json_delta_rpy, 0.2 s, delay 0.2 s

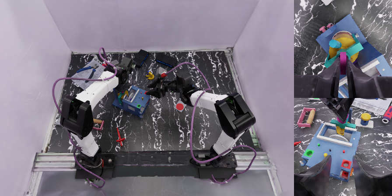R 328 28 175, 17 97 -14, 98 -18 -1, 36. L 354 177 139, 46 24 -86, 47 -88 0, 9. Camera -178 29 962, 50 1 -87, -1 -100 -1

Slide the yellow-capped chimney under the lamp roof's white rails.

{"right": {"grip": 0.43}, "left": {"position": {"x": 0.3, "y": 0.4, "z": 0.4}, "rotation": {"roll": -0.1, "pitch": -0.2, "yaw": 0.0}, "grip": 0.40}}
